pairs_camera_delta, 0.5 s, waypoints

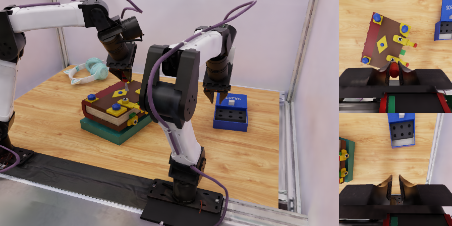R 147 -45 920, 18 41 89, 95 15 -27, 20. L -142 -120 976, 18 34 92, 97 12 -23, 21. Camera 623, 0 -86 -52

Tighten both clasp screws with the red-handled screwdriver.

R: position x=+0 y=+0 z=+0 grip=+1 | L: position x=-6 y=+14 z=+7 rotation rx=+0.2 ry=-9.8 rz=-5.1 grip=-21
